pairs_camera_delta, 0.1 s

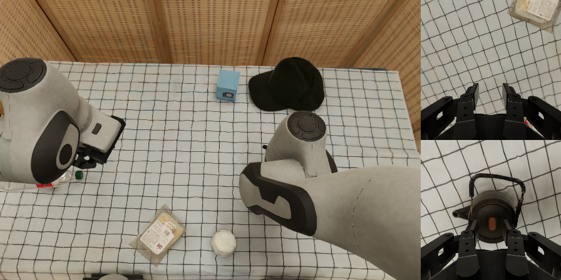R 175 95 806, 0 37 93, -35 87 -35, 34. L -261 29 685, 0 37 93, -36 87 -34, 35. Camera 870, 0 -37 -93

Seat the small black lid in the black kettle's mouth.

R: position x=-1 y=-12 z=-38 rotation rx=+0.0 ry=-0.1 rz=+0.0 grip=+40 | L: position x=+0 y=+0 z=+0 rotation rx=-0.1 ry=+0.0 rz=-0.1 grip=-1
